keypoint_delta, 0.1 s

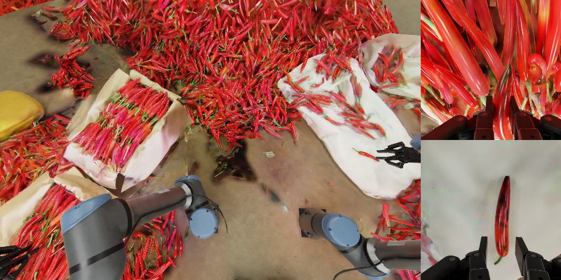R 886 939 221, -51 84 20, -37 0 -93, 32. L -657 749 -176, 30 87 38, -79 0 62, 18. Camera 1024, -1 95 31, 100 1 0

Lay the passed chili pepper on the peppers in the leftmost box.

R499506499501499504498499496 L499503500504501497497501502
